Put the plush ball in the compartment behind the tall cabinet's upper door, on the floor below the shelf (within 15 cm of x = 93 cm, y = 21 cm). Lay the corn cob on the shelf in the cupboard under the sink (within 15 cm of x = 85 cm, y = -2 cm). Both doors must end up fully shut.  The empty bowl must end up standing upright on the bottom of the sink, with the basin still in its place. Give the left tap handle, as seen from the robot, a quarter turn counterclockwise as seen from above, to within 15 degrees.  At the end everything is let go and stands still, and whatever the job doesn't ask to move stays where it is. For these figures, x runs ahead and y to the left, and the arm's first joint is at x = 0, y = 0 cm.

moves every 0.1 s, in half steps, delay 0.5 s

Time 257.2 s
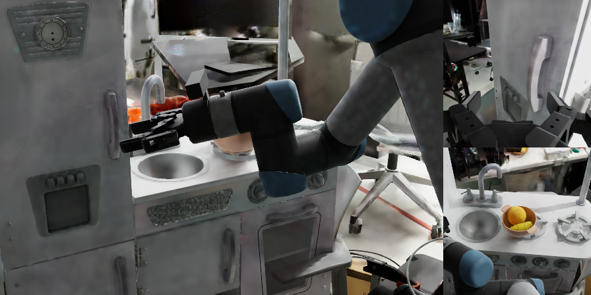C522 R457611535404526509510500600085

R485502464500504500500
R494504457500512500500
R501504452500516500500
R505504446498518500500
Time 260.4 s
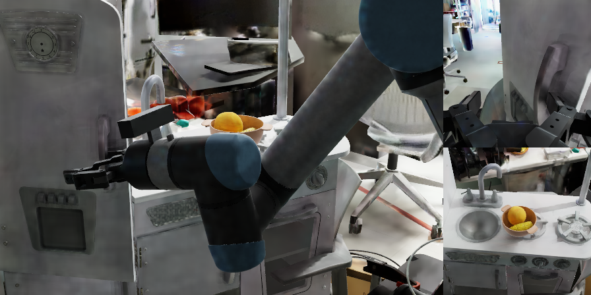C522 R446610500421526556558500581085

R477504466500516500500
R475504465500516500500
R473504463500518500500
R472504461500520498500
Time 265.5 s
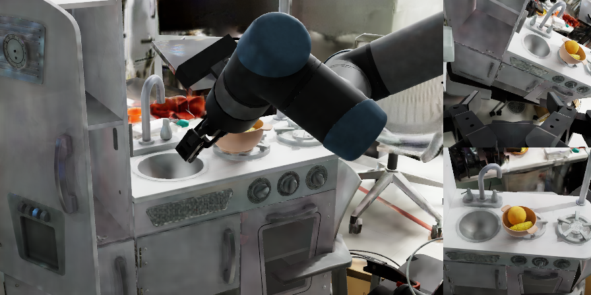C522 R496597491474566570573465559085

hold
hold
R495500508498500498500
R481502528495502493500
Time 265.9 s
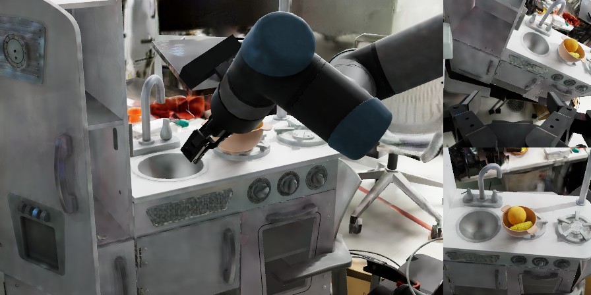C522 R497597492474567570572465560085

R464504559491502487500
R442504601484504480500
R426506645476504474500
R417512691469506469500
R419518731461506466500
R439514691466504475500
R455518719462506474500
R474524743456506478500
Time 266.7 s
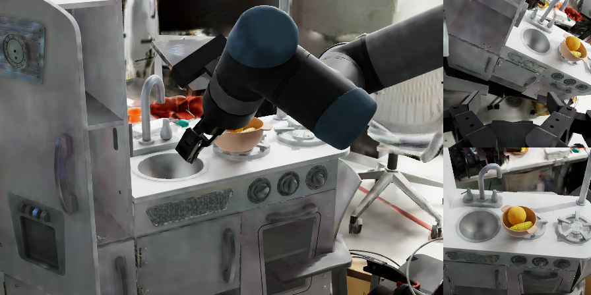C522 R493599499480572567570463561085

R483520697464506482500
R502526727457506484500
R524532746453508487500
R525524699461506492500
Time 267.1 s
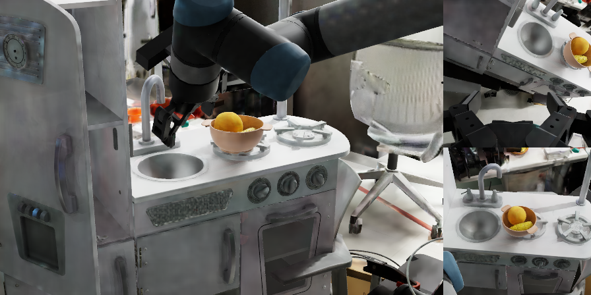C522 R485601523492583555567463565085

R547530720456508494500
R569532724454510498500
R588536734452512501500
R574528684464510502500
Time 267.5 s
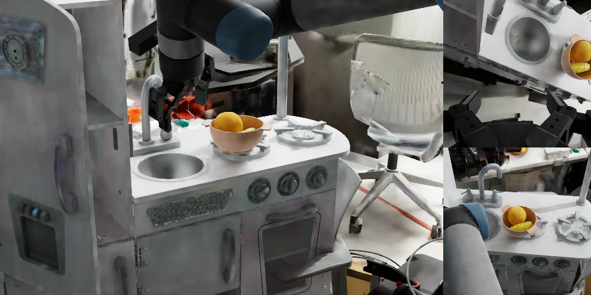C522 R484605546500591542566468569085

R584526673465510507500
R584524651469508509500
R579520634473508509500
R566516607479506508500
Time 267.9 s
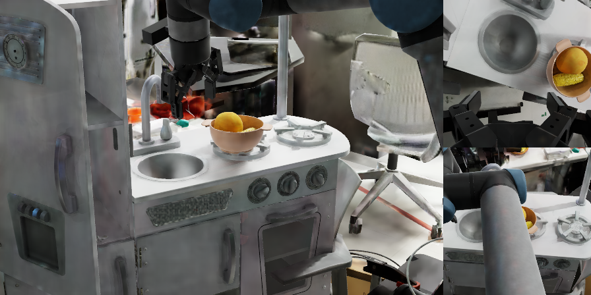C522 R490609576505598522567481571085

R545510573485504505500
R526504545492502503500
R512500525
R502498516
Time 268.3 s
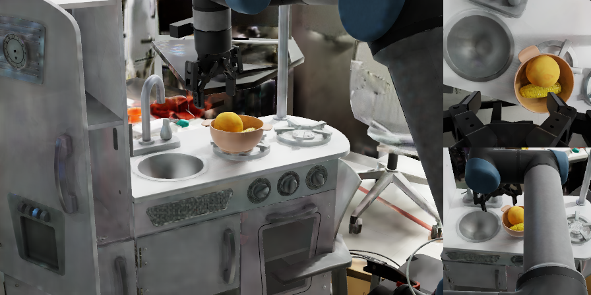C522 R501613595503600506570493571085

R499498510
R497496508
R497496508
R497498506
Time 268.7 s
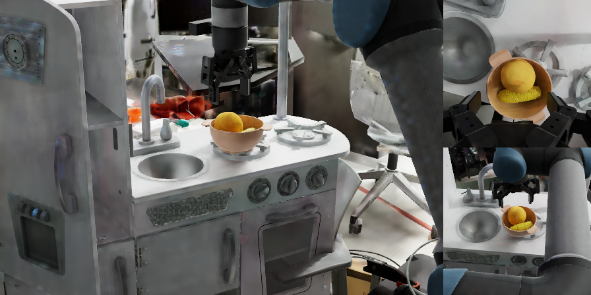C522 R506615603501600500572499570085

hold
hold
hold
hold
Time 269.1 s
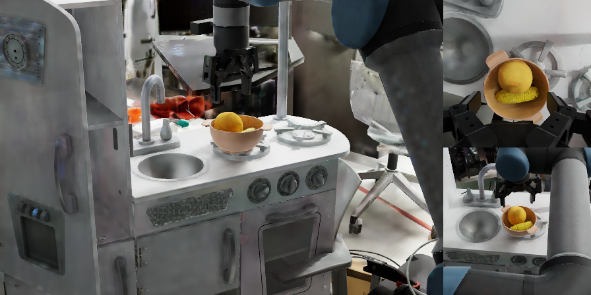C522 R506615604501600500572500570085

hold
R500512498500498500485
R500524498500494500485
R502536496500490500485
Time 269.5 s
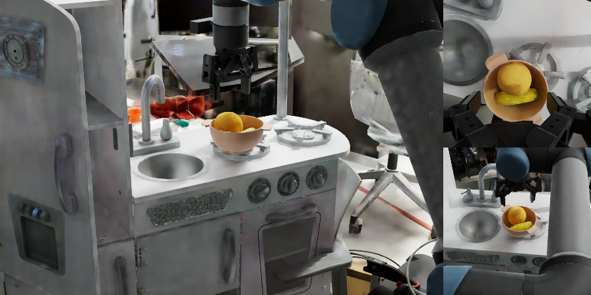C522 R506614605501600500572500570085

R503546494500486500490
R505550494498486500500
R505552494498488500500
R505554494498492500500
R503556494
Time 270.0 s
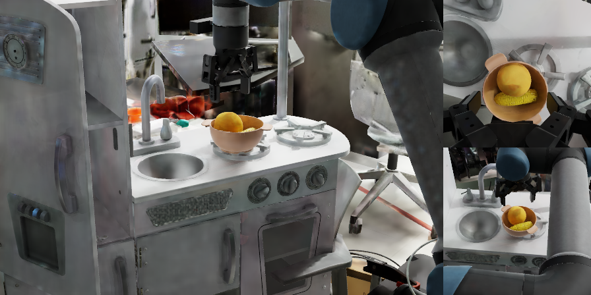C522 R506615605500600501571499571074

R503558494
R503560494
R503560494
R503562494
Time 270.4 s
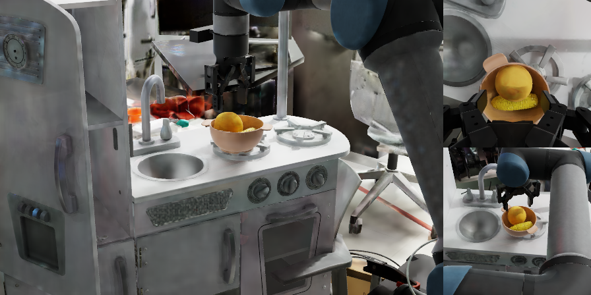C522 R506620605500600501567499574070

R503550494
R503538492
R503526492498500498460
R503518492498500498460
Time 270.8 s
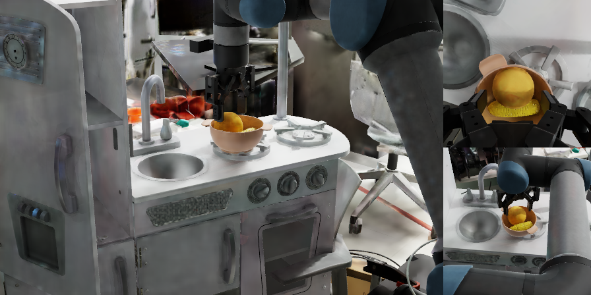C522 R506626605500600501566499575070

R505516492498500498460
R505514492
R503512492498500498460
R503508494498500500460
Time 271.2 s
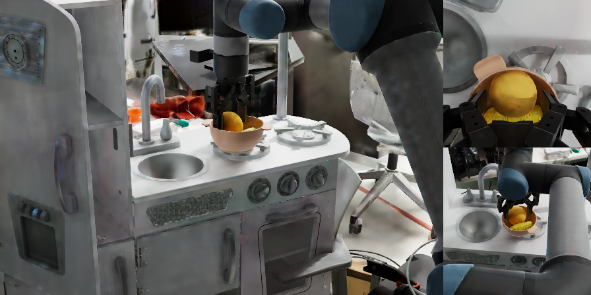C522 R506630605500600501566499575070

R500506496498500500460
R500504496498500500460
R500502498
R500502496
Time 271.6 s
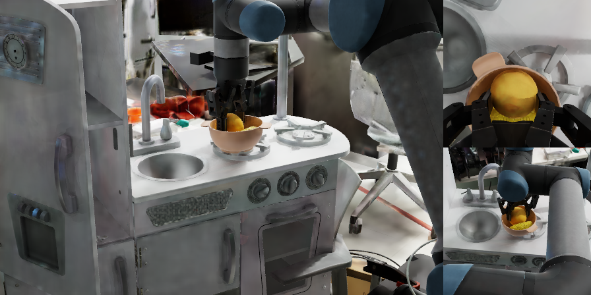C522 R506631605500600501566499575050

R500504496
R500504498
R500462498
R500422498
R500384498
R498350500
R498330502
R498358504
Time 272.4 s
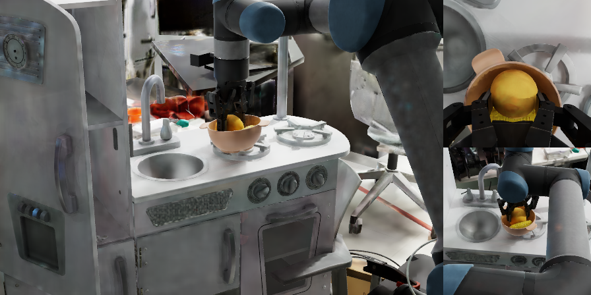C522 R506632605500600501566499575050

R498352504
R498386504
R498414504
R498440504
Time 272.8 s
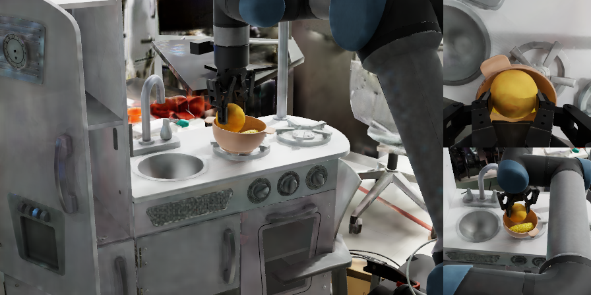C522 R507621604501600498566500575050

R498458504
R498468504
R498472504
R498476504
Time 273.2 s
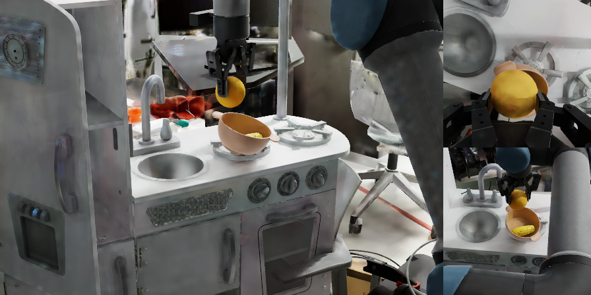C522 R507609604502600498566500575050

R498482504
R498488502
R498496502
R500500500
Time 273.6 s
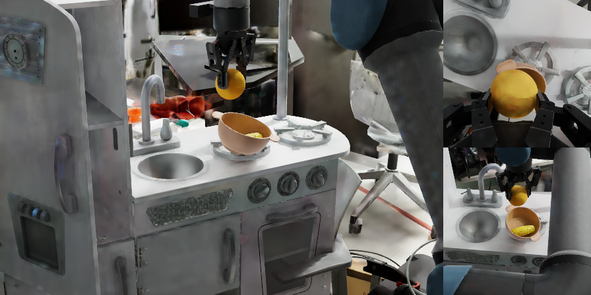C522 R507605604501600499566500575050

R500504500
R500506498
R500506498
R500506498
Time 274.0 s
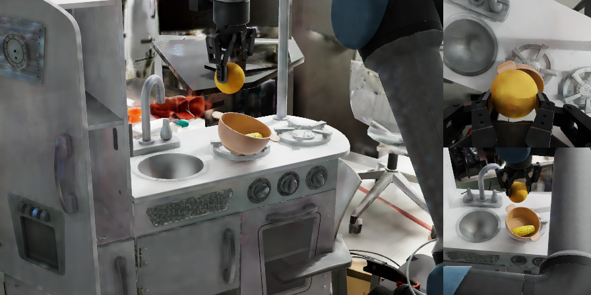C522 R506602605500600500566500575050

R500506500
R502506500
R502506498
R502506498
R500504498
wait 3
R496502496
R483508484504500500490
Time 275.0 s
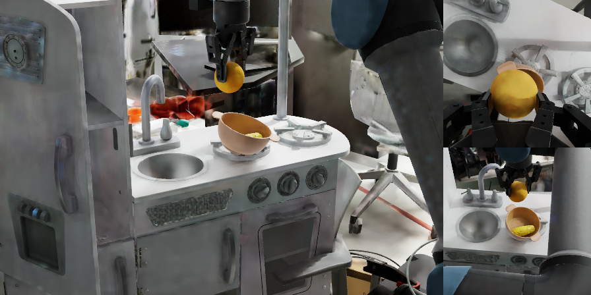C522 R506602605500600500566500575050

R465518464506500501490
R442530438512498501490
R423542408516498502490
R406554376520498502490
R399566343524498504490
R398574313525498507490
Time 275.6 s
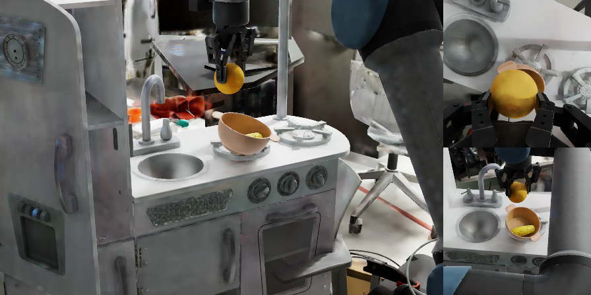C522 R506603604500600500566500575050

R404582286527498511490
R417586263529498513490
R442566311523498512490
R457568301523498512490
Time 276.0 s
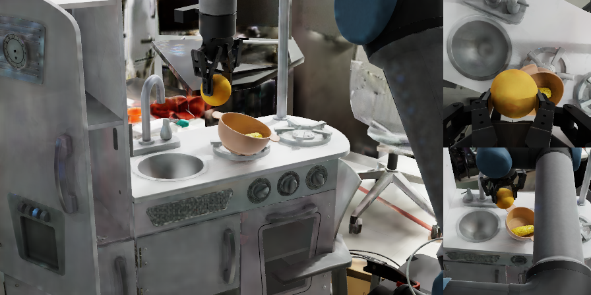C522 R496608592500600507566495575050

R476568291521498514490
R490572272523498516490
R507572260522498520490
R523570263520498520490
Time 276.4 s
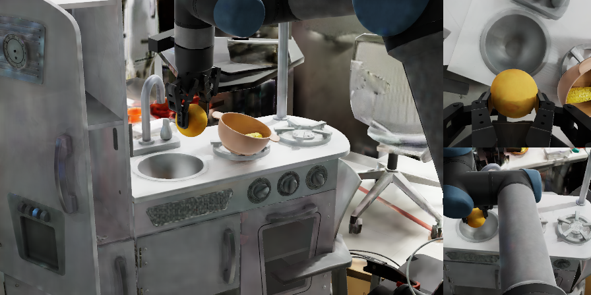C522 R484618567496598518565489575050

R535562280518498520490
R543554309514498519490
R543542345513498515490
R537530387509498513490
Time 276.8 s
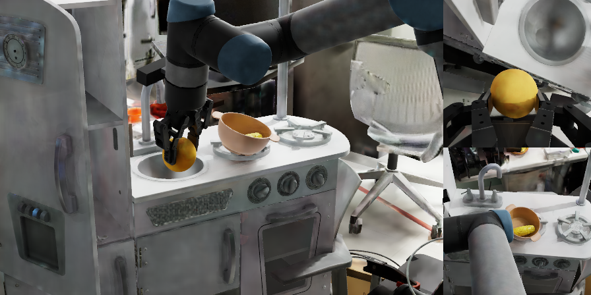C522 R482627542490596527565486574050

R525518428505500509490
R514510457504500504490
R508504479
R503500490
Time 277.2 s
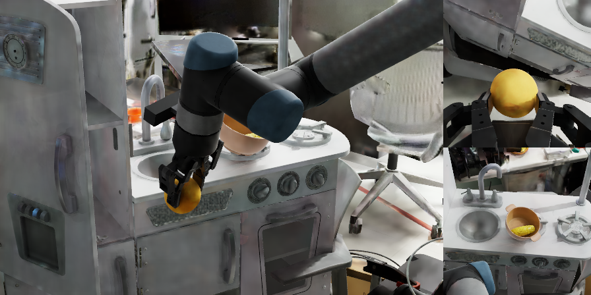C522 R485633519483593533566486574050

R500500496
hold
hold
R485498509502500504490
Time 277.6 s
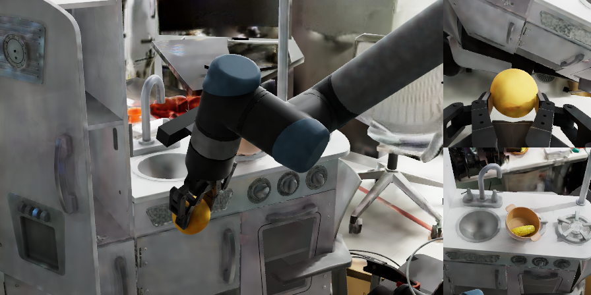C522 R489637508479591535566487574050

R449498531505500509490
R395500566510498519490
R331504606515498530490
R275512641522496540490
R309512620519496534490
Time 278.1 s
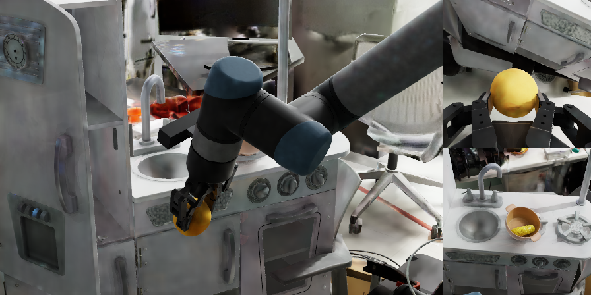C522 R489637508479591535566487574050

R284526638522496540490
R273546647526496545490
R315540621522496538490
R307558628526496543490
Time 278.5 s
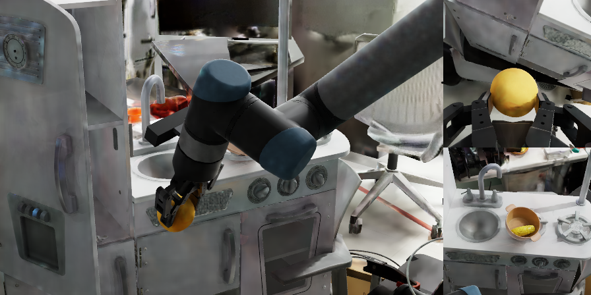C522 R479637514473588538567488574050

R311576624528496545490
R315592623529496549490
R334602610530496547490
R366598591526496543490
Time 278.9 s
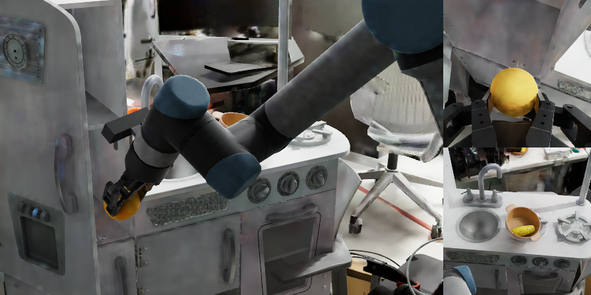C522 R450641531457577547567493574050

R405580567521496532490
R439554544514496521490
R465532529509498513490
R482516518505498507490
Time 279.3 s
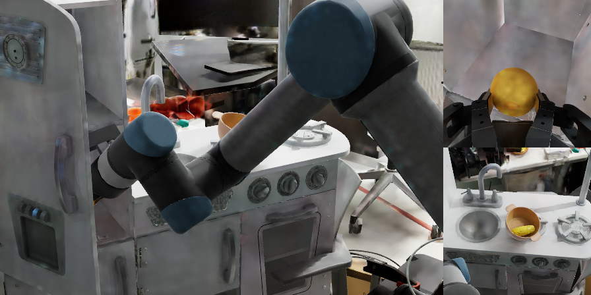C522 R428650545443562554567497574050

R491508513
R495502510
R495500510
R497500508
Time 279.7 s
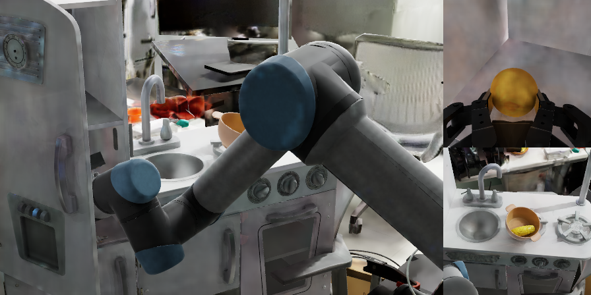C522 R417659552435550557566499575050

R497500506
R498500504
hold
hold
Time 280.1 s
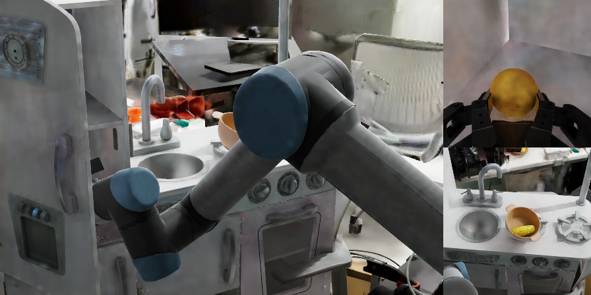C522 R416660552434549557566499575050

hold
hold
hold
R500504500
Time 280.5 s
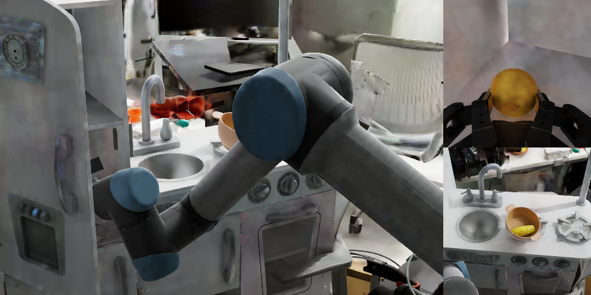C522 R416660553434548558566499576050

R498508500
R498512502
R496514504
R496514504
R496514504
R496512504
R496508504500500500525
R498506502500500500525
